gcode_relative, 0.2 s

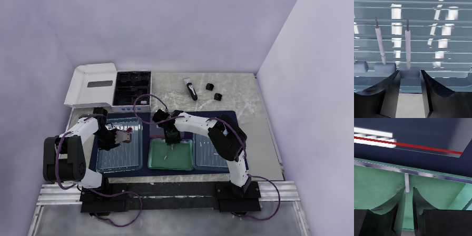R 229 -6 33, 20 2 -98, 13 -99 1, 12. L 222 315 35, 2 -20 -98, -100 -10 0, 31. Camera -177 2 965, 52 -3 -86, -2 -100 3

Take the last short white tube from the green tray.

T1 G91 G1 X-0.1 Y-0.1 Z-4.4 A0.0 B0.0 C0.0 S11.9
T2 G91 G1 X0.4 Y0.8 Z-1.5 A0.0 B0.0 C0.0 S0.0
